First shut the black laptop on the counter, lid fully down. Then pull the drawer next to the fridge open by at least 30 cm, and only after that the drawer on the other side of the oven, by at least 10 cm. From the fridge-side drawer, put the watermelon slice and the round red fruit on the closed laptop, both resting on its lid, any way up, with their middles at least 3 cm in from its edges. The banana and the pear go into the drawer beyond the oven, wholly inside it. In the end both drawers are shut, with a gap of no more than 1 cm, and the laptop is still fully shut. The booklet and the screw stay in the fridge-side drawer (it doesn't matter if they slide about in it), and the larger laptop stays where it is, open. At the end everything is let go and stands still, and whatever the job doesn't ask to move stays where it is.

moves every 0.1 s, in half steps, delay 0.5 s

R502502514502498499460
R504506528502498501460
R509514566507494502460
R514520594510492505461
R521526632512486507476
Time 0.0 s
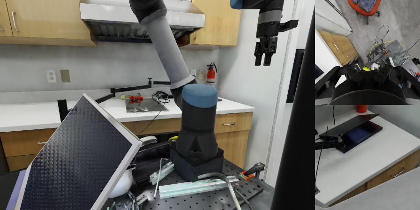C514 R611501417501600502477502403085

R523530647514486506487
R524534658514484506500
R522534658516486506500
R522532658515484508500
R522532658515486508500
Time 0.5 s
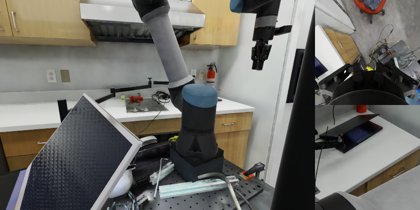C514 R614504432499600508482508402030

R522534656515484508500
R520536657514486506500
R516536658514484506500
R512536659514486506500
R508538658515486508500
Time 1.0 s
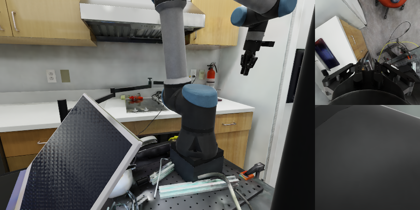C514 R619510465493598518492518402030

R504540658515486508500
R499540657514486506470
R495542658514486506470
R487542658512486507471
R483544658512486507487
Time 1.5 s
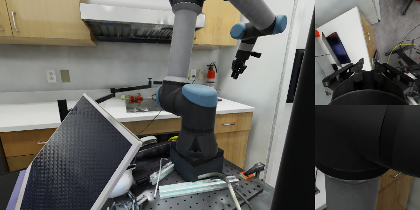C514 R623518504485594530503531405030

R473546654512488505500
R471548653512488505500
R466548652511488507500
R466548652511488507499
R467548635510490505499
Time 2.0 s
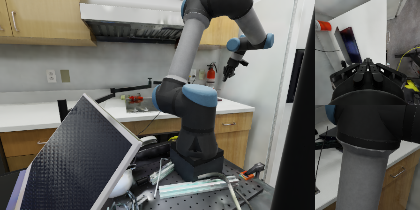C514 R623525536478590538511540409001

R470546622507490504499
R473544598505494503499
R476546589503496503499
R480550571
R481552568
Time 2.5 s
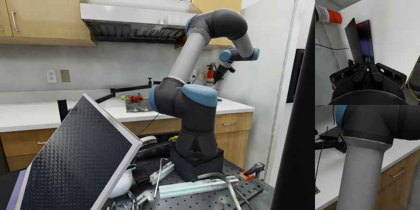C514 R617534571471585544518550415001

R485544546
R489534533
R493520512
R495514506
R496510499
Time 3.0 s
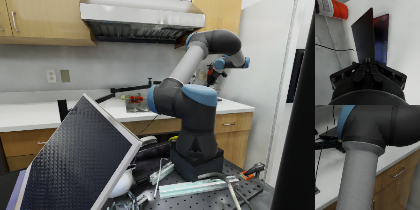C514 R611544593468583546520553418001

R496510499
R498508499
R499504498
hold
hold
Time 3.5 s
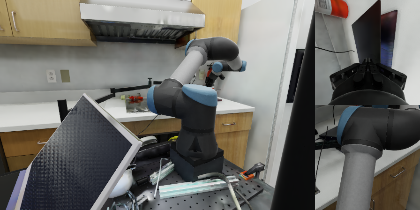C514 R610547598468583546520553418001

hold
R501514498
R501524496
R503544491
R505554488
R507564488
R507562488
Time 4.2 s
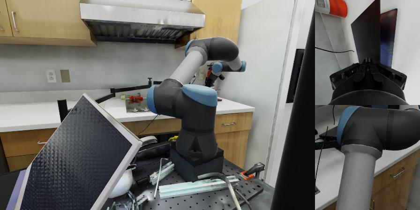C514 R610548598468583545520553418001

R505556490
R505552490
R505538494
R505526494
R503510497
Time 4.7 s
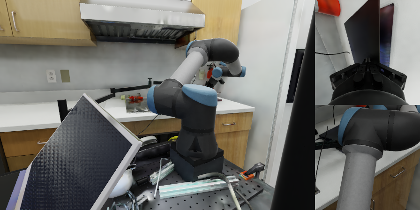C514 R610560595468583545520553418001

R502506499
hold
hold
hold
hold
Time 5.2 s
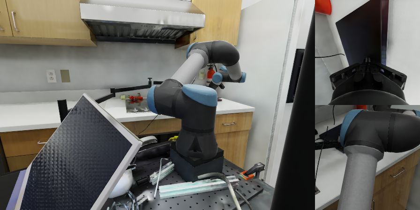C514 R611567594468583545520553418001

R502500499
R502502499
hold
R502504499
R500504500
R500506500
R500506500
R500506500
R499506498
R499506498
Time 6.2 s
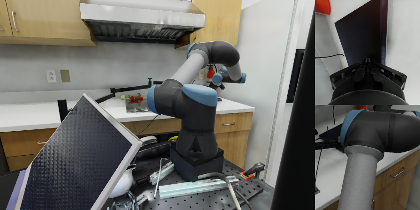C514 R611568594468583545520553418001

R500506500
R500506500
R500500500
hold
R499498498
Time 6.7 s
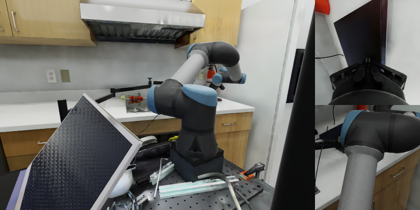C514 R611569594468583545520553418001

hold
R502488491
R504478484
R508452464
R514432450
R526436413506502498524
R536454389510504497524
R543474364513504494523
R546482361513504494511
R546490355513506494500
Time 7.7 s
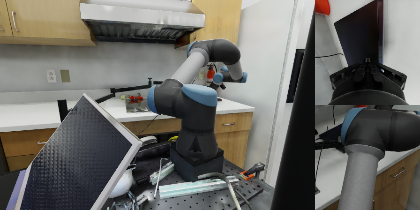C514 R612564589467583545520553417001

R549490356513506496500
R548490354513506494500
R549490356513504494500
R546492355513506494500
R547494357513506494500
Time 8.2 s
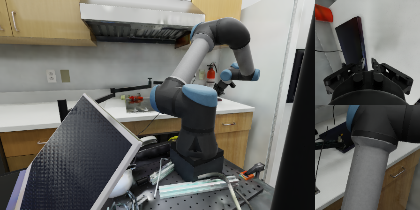C514 R620560563470580551519558421025

R546510361515506493500
R546526367515504493500
R538556397513504496500
R531574422511504497500
R518600461510504497500
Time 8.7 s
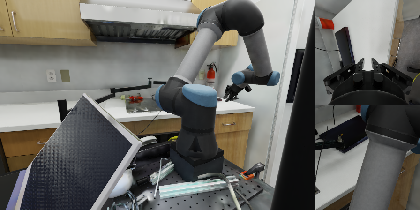C514 R631561530475576560517564425025

R511612482510504497500
R504604499508502498500
R504588501506502500500
R502556499
R502538501
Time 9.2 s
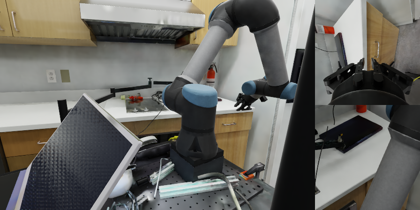C514 R640575505481570569517572432025

R502514499
R502506501
hold
hold
hold
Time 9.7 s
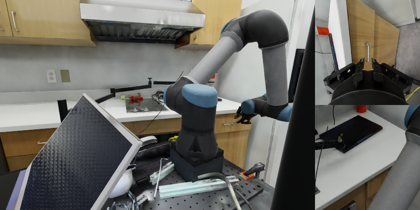C514 R641593505482567572516574435025

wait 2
R498504509
R498508515
R491524534
R489536547
R485544555502500499500
R488542552
R489536541
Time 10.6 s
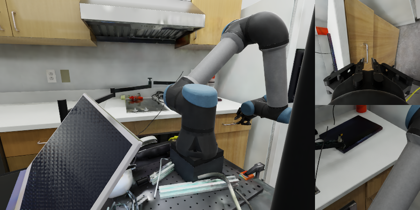C514 R641595506482567572516574435025

R492532536
R494522516500500500488
R497516505500500500488
R502510487500500500489
R504508480
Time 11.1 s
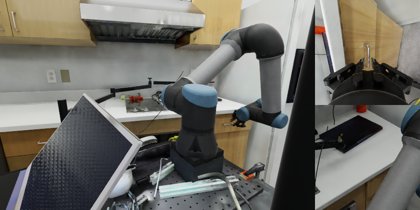C514 R639603516482566573516575436025

R510504457
R513504440498502501500
R520504406
R525504388496500499500
R531502367
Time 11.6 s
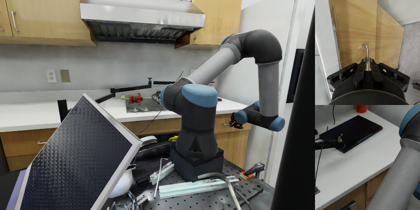C514 R638606517482566573516575436013

R531504361
R532502355496502501500
R533502354
R533502354496500499500
R532502355
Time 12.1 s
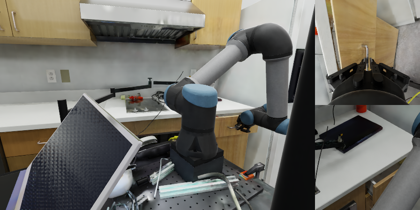C514 R643606498483567572517574435013

R532502355496500499500
R532502355
R532502355
R532502355496500499500
R529502368
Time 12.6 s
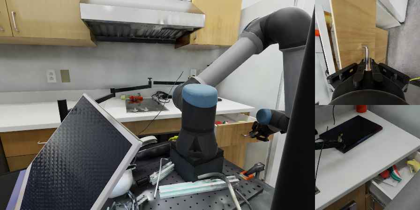C514 R651606466483568571517573434013

R526502379
R521500404
R518498420
R512498448
R510498464498498499500
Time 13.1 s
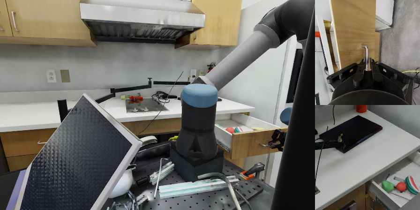C514 R659607434484569570516572433013

R506496484
R503496491
R501496498
R501496498
R501496498
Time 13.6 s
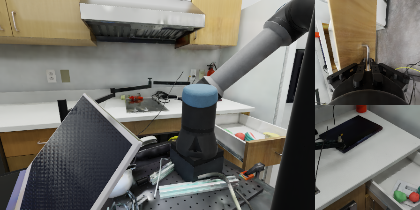C514 R662607419483570570516572432013

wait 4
R502490491500500500513
R505480482500500500513
R505456467498500499512
R505440461495500497500
R488410472484500494500
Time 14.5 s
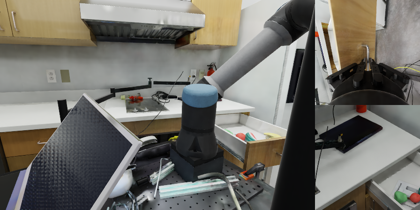C514 R663607417483570569517571432013

R471394488475500495500
R446378508466498491500
R434374516466494489500
R405388533469482486500
R389406542475474485500
